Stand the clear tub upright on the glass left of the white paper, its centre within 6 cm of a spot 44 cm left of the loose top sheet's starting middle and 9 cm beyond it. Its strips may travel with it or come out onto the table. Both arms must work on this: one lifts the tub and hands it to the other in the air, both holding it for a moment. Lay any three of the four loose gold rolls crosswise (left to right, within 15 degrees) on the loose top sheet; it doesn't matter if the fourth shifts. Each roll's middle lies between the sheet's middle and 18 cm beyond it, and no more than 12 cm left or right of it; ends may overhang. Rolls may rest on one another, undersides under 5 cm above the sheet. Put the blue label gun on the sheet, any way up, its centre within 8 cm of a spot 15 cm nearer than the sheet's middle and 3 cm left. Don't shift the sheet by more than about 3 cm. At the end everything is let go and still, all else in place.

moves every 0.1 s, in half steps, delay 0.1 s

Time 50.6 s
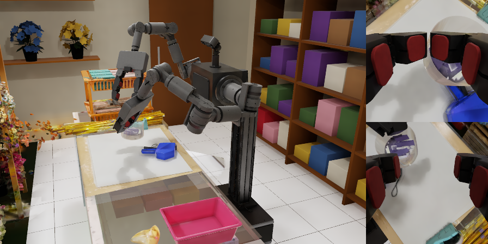C520 R417633714483586452406500535106e482543818 L418663663456576548560486579002e526606586 E500550

L503544250483484505500e589470430
L523544241488480504500e602476430
L544546242490478503500e605484438
L560546262494480504500e603492450
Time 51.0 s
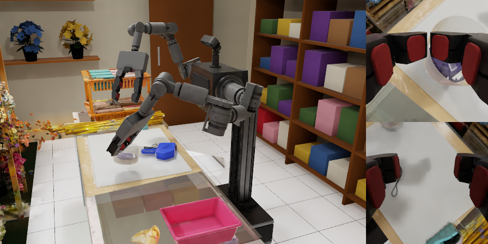C520 R417633714483586452406500535106e482543818 L420673610448579533551498586002e545601572 E500550

L571546285498480506500e602500458
L577546322501480504500e593506467
L572542360503482503500e576510477
L554530403503488503500e556510486
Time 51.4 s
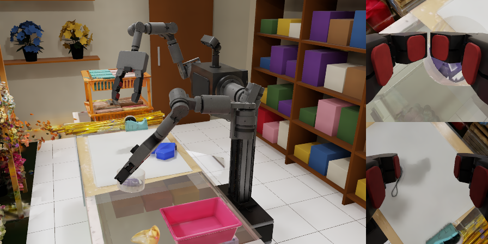C520 R417633713483586452406500535106e481543818 L436683567442578523537500593002e564601563 E500550

L532520446501494503500e532506493
L511506481e516502497
L501498496
hold
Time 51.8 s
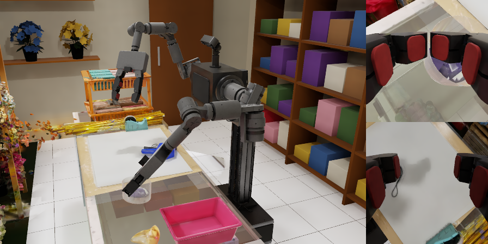C520 R417633713483586452406500534106e481543818 L443687556440577521533500594002e571602562 E500550

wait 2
L500508500e503502499
L500526500e505508498
L500530500e505508498
L500516500e503504499
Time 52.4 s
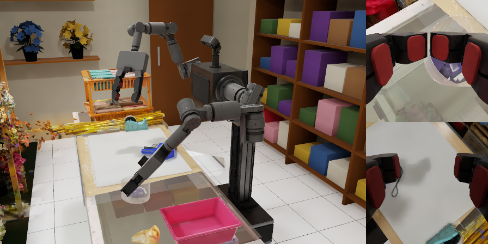C520 R417633713483586452406500534106e481543818 L441690557439577521533500594002e571603562 E500550

hold
hold
hold
hold
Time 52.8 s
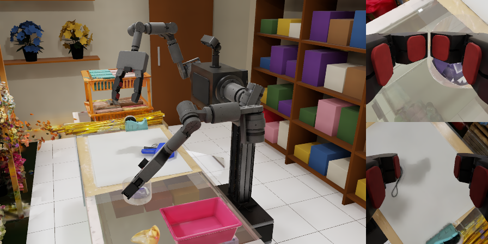C520 R417633713483586452406500534106e481543818 L442691557439577521533500594002e571603562 E500550

L501500498500500500540
L501498498500500500540
L505490493500500500540
L507484488500500500540
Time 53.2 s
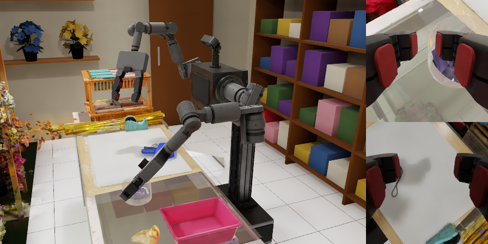C520 R417633713483586452406500534106e481543818 L442691556440577521533500594057e571603562 E500550

L516470487500500500540
L523454485500500500527
L534434483500500500509
L542422483
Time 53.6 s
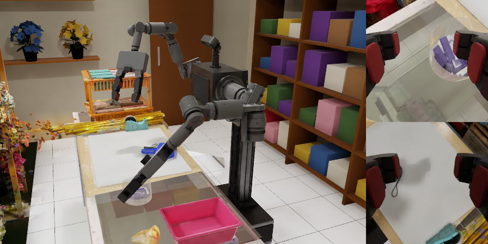C520 R417633713483586452406500535106e481543818 L446684554440577522534500594106e573602562 E500550

L545416482
L549414484
L527448491
L508484496
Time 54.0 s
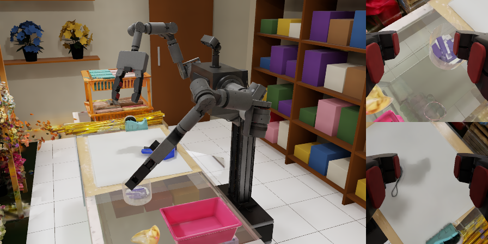C520 R417633713483586452406500534106e481543818 L455667550439577521534500594106e578598562 E500550

hold
hold
hold
R501504503503500499500e498500495
R512518507504502495500e496502492
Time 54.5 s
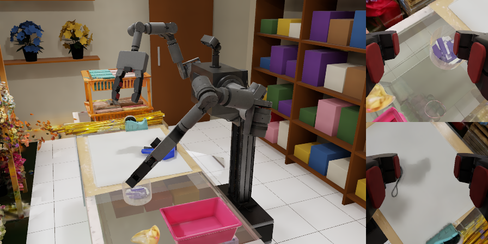C520 R417633713483586452406500534106e481543818 L455665550439576521533500594106e578598562 E500550

R524534515508506490500e496502494
R536548524513508488500e491506490
R548564532516510485500e489506490
R555572541519514482500e490508488
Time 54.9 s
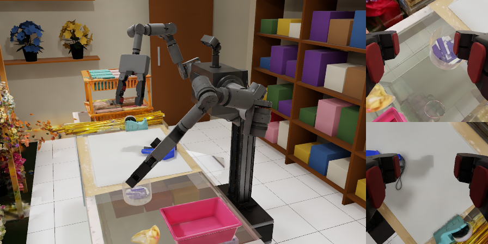C520 R423641717487590459408505539106e480544816 L455665550439576521533500594106e578598562 E500550

R562578552522516480500e486510484
R567580563526518482500e486510484
R569580574530520483500e483514481
R567578584533522484500e482516481
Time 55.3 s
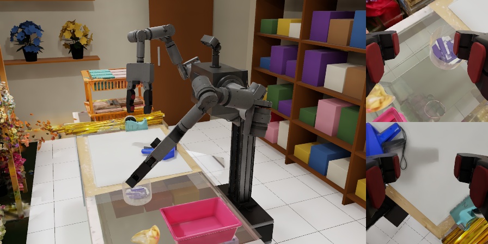C520 R436658729497597477415510552106e477546813 L455665550439576521534500594106e578598562 E500550

R567572590535524487500e480518478
R561564597535524491500e482518479
R555556601536524494500e480520478
R548546603537526498500e481522476
